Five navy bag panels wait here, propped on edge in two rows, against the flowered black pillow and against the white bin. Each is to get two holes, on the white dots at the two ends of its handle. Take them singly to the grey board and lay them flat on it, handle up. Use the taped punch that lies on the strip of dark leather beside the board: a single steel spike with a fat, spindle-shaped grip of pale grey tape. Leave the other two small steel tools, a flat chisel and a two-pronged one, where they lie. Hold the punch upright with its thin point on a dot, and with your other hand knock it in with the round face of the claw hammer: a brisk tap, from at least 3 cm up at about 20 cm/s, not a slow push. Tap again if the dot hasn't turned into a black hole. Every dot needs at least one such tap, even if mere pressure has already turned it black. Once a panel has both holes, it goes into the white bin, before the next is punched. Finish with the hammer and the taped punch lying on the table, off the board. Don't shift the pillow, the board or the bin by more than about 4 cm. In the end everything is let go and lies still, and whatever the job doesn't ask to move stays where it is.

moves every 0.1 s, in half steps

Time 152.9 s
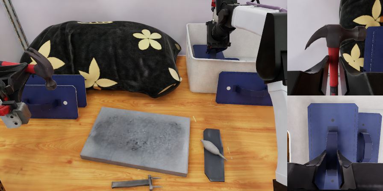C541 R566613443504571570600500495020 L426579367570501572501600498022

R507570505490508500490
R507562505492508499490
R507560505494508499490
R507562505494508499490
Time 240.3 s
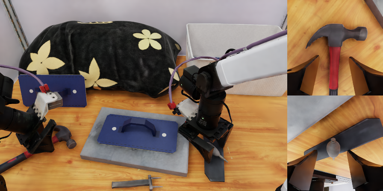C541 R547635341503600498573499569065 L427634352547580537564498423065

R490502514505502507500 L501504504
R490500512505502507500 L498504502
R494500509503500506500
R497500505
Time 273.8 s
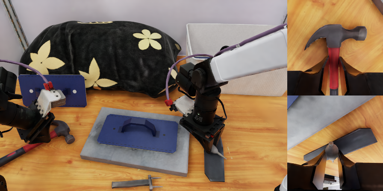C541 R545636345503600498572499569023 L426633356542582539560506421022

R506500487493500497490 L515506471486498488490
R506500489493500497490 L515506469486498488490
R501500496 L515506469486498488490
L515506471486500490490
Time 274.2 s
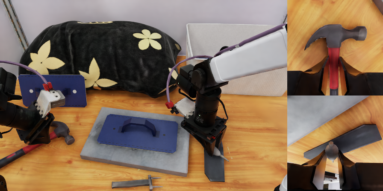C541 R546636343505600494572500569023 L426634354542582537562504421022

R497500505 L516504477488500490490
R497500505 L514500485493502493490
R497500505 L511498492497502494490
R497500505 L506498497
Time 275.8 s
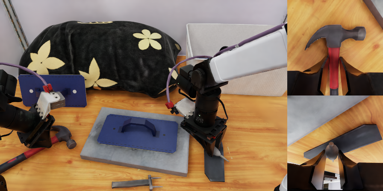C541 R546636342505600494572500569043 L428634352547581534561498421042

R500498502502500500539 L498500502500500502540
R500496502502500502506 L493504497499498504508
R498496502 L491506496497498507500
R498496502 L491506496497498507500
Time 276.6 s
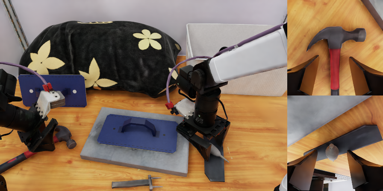C541 R546636342505600494572500569065 L428633352547581535561498421066

R494450503503498504500 L494448501501500506500
R489426506505498505500 L494424511507502507500
R473420509508492513500 L488426525517506515500
R463424507510486519500 L485442527522508520500
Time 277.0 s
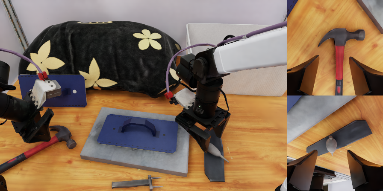C541 R544628346501600499572499569065 L427623355543580541561507421066

R450444503509478525500 L483466530525512526500
R438460505509472529500 L481474538530514529500
R431468511512470532500 L477474549536516532500
R424468516514468534500 L476472557543516533500
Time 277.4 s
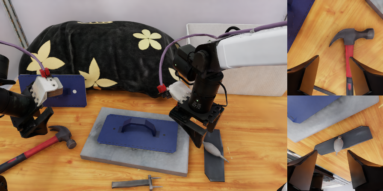C541 R537623345490600502564505577065 L424619359536579549554525420066

R417466526521468539500 L476474559545516534500
R412462533524468542500 L476480557543516535500
R409460535526468544500 L476480557543516535500
R409462535525468544500 L475476562545514536500
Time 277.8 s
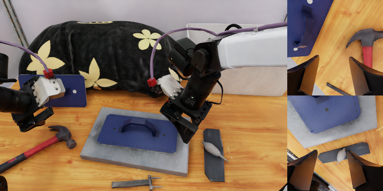C541 R527620348474596507552508585065 L421617366529574561542547423066

R407462534525466544500 L475474562547514536500
R407460534525466544500 L475470564549516536500
R405458534526466544500 L476466566551516535500
R405456534527466546500 L476462566551516535500
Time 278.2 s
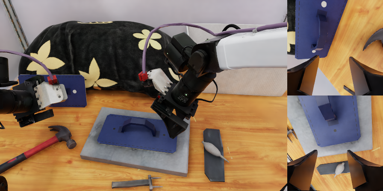C541 R517618351457590510539509591065 L419615373525564573527567431066

R424462526523472536500 L483468552540510527500
R429466525521474535500 L484478546535510526500
R433470521520476531500 L483488538533508524500
R434474518518478531500 L485498531531508523500
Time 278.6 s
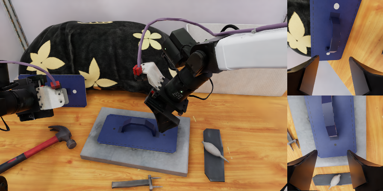C541 R509615354445583512530506595065 L418613378523555580515580441066

R440482515515480528500 L486506525530506521500
R447492512512482522500 L488502525530506519500
R457500508510484519500 L488502521528504517500
R460508503507486515500 L490498520527504515500
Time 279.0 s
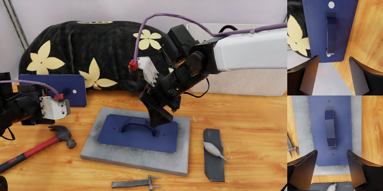C541 R504613357437577514524502597065 L417617380522550584506585448066

R466514502505486513500 L489492518525502514500
R469520500504488511500 L491494516525502512500
R469520500504488509500 L492496514522502510500
R473518499503490507500 L492496510520502508500
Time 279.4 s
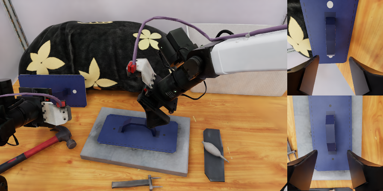C541 R501614357435574513521501598065 L417619381522545587501589454066

R475514498501492508500 L494492509515500505500
R482510499501492508500 L494484509513500504500
R485510497501494506500 L495486507511500502500
R487510496501494506500 L497492505507500503500
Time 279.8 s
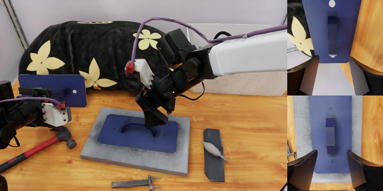C541 R500614357433573513520501598065 L416617382521541589499591458066

R487512496499494504500 L496496503
R489508496499494504500
R491504498
R494500499
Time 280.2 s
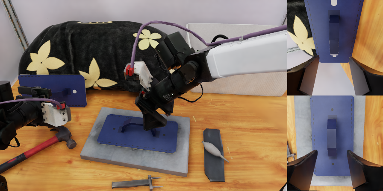C541 R499616357432572511518502598065 L416617382521540589498592460066

hold
hold
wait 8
R498504500 L503502504500500498500
R494508503 L504500509502500498500
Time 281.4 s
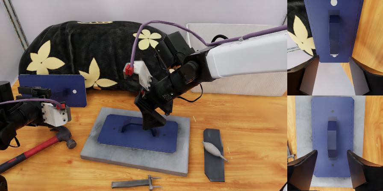C541 R498616357431572511517502598065 L416617382521540589498591459066

R483520507500498498500 L506500523503500495500
R476524511 L509492535507500495500
R474518513 L509484539509500494500
R472508515505500503500 L508472543513498495500
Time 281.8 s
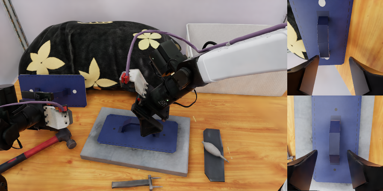C541 R496622356433574507515505599065 L416623383521544588500590455066

R473496519509502504500 L509462547518498497500
R473496519509502504500 L508466545516498497500
R475498519507504503500 L506470542514496497500
R477500519505504503500 L504468542514496497500
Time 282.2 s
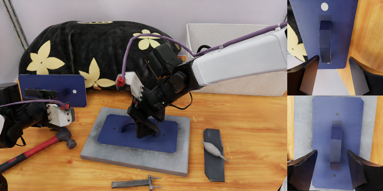C541 R494623356432573506513503599065 L417623385522542588500590457066

R479498518505506503500 L503470540514496499500
R479496518507506503500 L503474538514496499500
R481492518507506503500 L502476534512496498500
R485490519507506503500 L502472530512496498500
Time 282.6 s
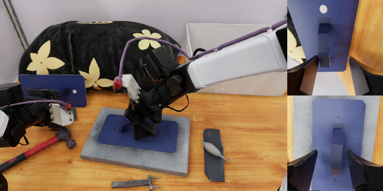C541 R491625356432573506512503599065 L418624387522542588500590457066

R491490518504508501500 L499466529512496498500
R493488520504508501500 L501464526512496500500
R493488518504508501500 L500468524512496500500
R493488518504506501500 L500468524512496500500
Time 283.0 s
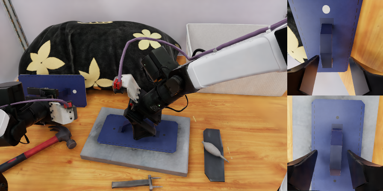C541 R491625356432573507514503599065 L418623389522540589500591459066

R493488516504506501500 L500472520510498498500
R494488513 L498482513506498499500
R494490511 L499494504
R495492507
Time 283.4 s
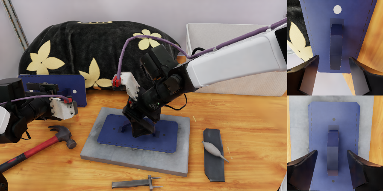C541 R491624358432573510516501599065 L418620391521537591501593462066

R498496502
hold
hold
hold
R500500498500498500460 L500500500500500500460
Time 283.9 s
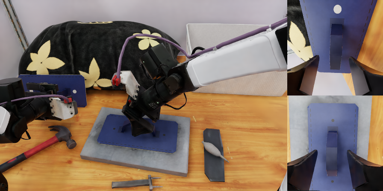C541 R490624358432572511516501599059 L418620391521537591501593462060

R500500498500498500460 L502500500500500500460
R500500498500498500460 L502500500500500500460
R502500498500498500473 L500500500500500500472
R500500498500498500478 L498500500500500500477
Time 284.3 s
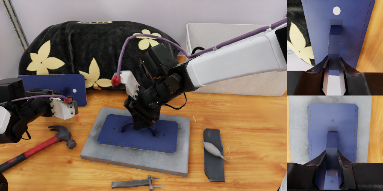C541 R490624358432572511516501599020 L418620391521537591501593462020

R502502498498500500481 L498500498500500500481
R502500498498500500481 L498500500500500500481
R500502498498500500481 L500500500500500500481
R504492497 L501494492
R508482499 L499486484496500501490
R520458496 L497470464492500501490
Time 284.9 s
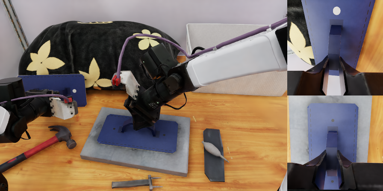C541 R490624358432573510516501599020 L418619390521537590501592462020

R530432496 L498454447490502502490
R538408495 L498452433486502503490
R542390496 L500472423478504502490
R534398498505498505490 L499506429470504504490
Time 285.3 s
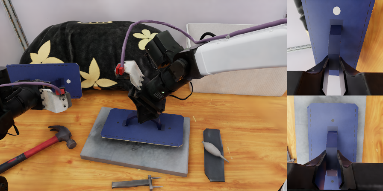C541 R494614359433573510517502599020 L418604383521534592501594465020

R529422491 L499526441468504502490
R520456486 L501534463474504501490
R516474487 L502526479482504501490
R511478492 L502512491490504502490
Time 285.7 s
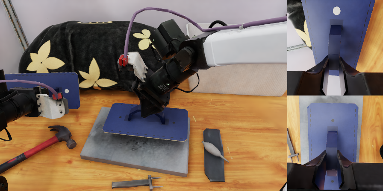C541 R496610358433574510516502599020 L418609377520545587501589454020

R507476497 L504500499496504503490
R506474501 L502492502
R506472501503498506490 L503488506502504502490
R504474501503498506490 L503488506
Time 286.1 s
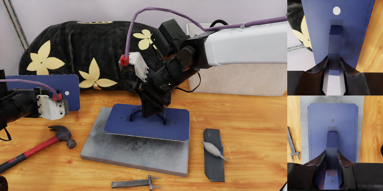C541 R497609357433574509516502599020 L418609377521546586500588453020

R500476502 L503490504
R498484500 L502496502
hold
R502506498
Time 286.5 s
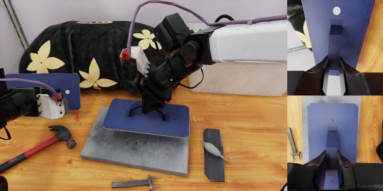C541 R497606358431572510515501599020 L418608377522546586500588453020

R502506498
R500506500
R502506500
R502506500
R502506500
R502506500
R500506500
R502506500
R500506500
R500506500
R500506500
R500506500
R500506500
R500504500
R510502500500504500490 L504500497498500500490
R520498500500508500490 L507498495496502501490
R543488502502516502490 L518496488490502502490
R562474505505522503490 L528496485484502503490
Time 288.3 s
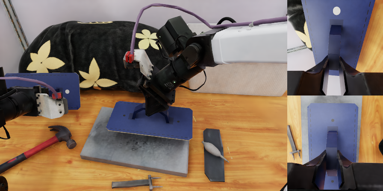C541 R501607357432573510518503598020 L419607377522546586499588453020

R578456506509530506490 L540498476476502504490
R583448509514534508490 L545506467468500504490
R587454506511534506490 L543516459462496505490
R587462506509534506490 L541520456458494506490
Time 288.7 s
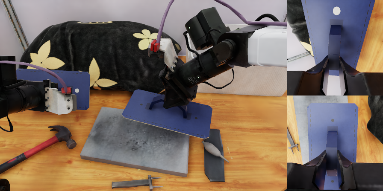C541 R513600358432569525532498595020 L429603375527554580494584446020

R587466508507536505490 L538524452456492506490
R588472504505536503490 L534524451457490508490
R588470502505534503490 L534526451455490508490
R589472500505534503490 L532530451455490510490
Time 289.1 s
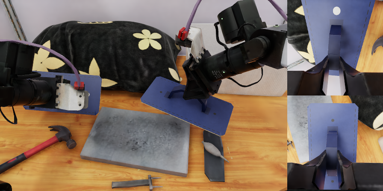C541 R525595360434565538546495589020 L437601371528564572492576436020

R591474497503534504490 L531528449455490510490
R588476494503534504490 L531524449457490512490
R586476494501532504490 L531522449457492512490
R582478493501530506490 L531520449458492514490
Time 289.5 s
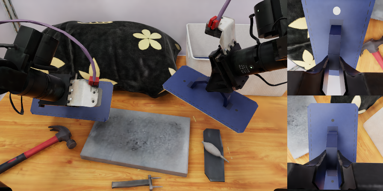C541 R542588362443561555564491577020 L447600365527576558489563423020

R582478493501530508490 L530522452458492514490
R578476492501528508490 L530522454460492514490
R569474501501526508490 L531526460462492513490
R561476511501524508490 L532530464464492515490
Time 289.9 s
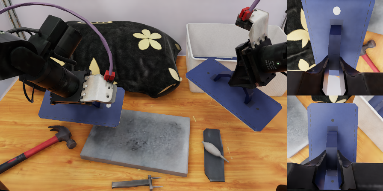C541 R555585362452559565577492564020 L455600362526585546487550414020

R543472537503524507490 L537534469466494514490
R534466561508526509490 L538534473468494514490
R524460585510528508490 L538534477470494514490
R529458602514532508490 L540532476470496514490
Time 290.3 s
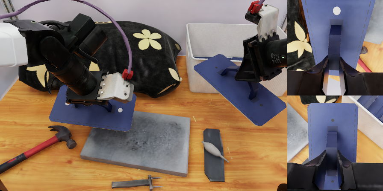C541 R560584368457558569583496555020 L464602361524590536485539409020

R533454610517536505490 L544534475470496514490
R533448614519536505490 L544534474470498512490
R533444614521538504490 L544534472468498512490
R532442616521538504490 L544534472468500512490
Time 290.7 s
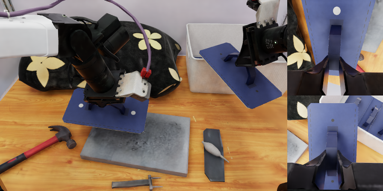C541 R564583380466556575590497543020 L472604362522593528484531406020

R529444615521538504490 L545534469468500512490
R529444615521538504490 L545534467468500512490
R531444614521540504490 L542534466466500514490
R533442614521540504490 L540534464466500514490
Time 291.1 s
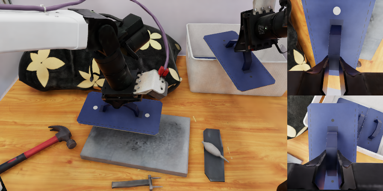C541 R568580396479553582596497527020 L483607362522596517483521404020

R533442614521540504490 L540536464466500514490
R533440612523540504490 L537536460464500515490
R533442610523540504490 L531538460466500516490
R532444608521540504490 L525540461468500516490
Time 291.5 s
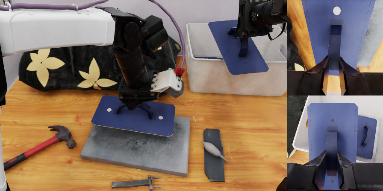C541 R572577411491550586599498512020 L493610363522597507482511402020

R532442608521540504490 L511546459473500517490
R532442608521538504490 L501550461474500515490
R528448607519532503490 L491554465480500514490
R523456603517526503490 L486556470484500513490
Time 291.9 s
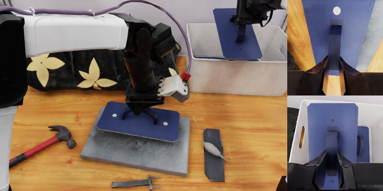C541 R576573426502546589600499498020 L496614362520598502481506402020

R519464602514520501490 L485554472486500513490
R514476597508514501490 L482562471486500513490
R509496582504510501490 L478562470485500515490
R506512566500508500490 L478556468485500515490
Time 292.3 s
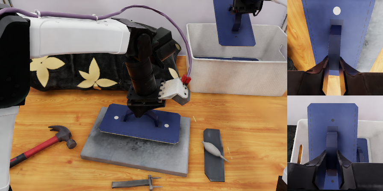C541 R578571441506543590600499494020 L497617362521598502481506402020

R505542538494508501490 L478546470486500515490
R506558521490508502490 L478540468486500515490
R504570509490508502490 L476538468486500515490
R503578507490508500490 L473538466485500515490
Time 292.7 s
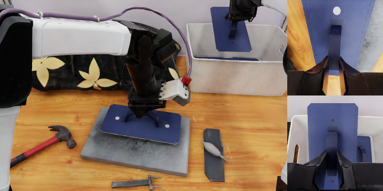C541 R578580443505549587600500494020 L497618363521598502481506402020

R503592506486508501490 L473538466485500515490
R504594511488508500490 L473538464485500515490
R506590513484508501490 L474534468486500515490
R504588511480508502490 L481520475490500512490
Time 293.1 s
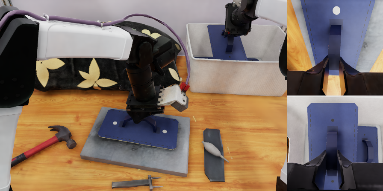C541 R578596443505558581600500494020 L495622361518598499481502402020

R504580511472508501490 L488508482493500507490
R501564508470506502490 L491506485495500505490
R503540506474506501490 L492504487495502505490
R501532496480506500490 L492504489497502505490
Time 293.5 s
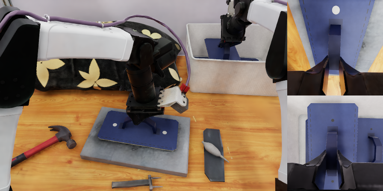C541 R578607445505569572600500493020 L495622359517599498482501402020

R501530492484506501490 L493502493
R501530492488506500490 L495502495
R500526498492506499490 L496502499
R500520502494506499490
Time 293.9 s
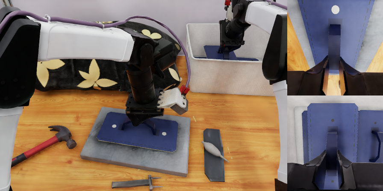C541 R578612443505574567600500493020 L494622359516599497481500402020

R501510506
R501506508
R501508508
R501510508
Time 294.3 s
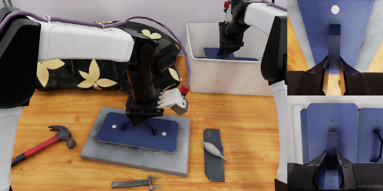C541 R578613442504575566600500493020 L494622358516599496481499402020

R501510508
R501510508
R501510508
R501510508
R503508507
R503506507
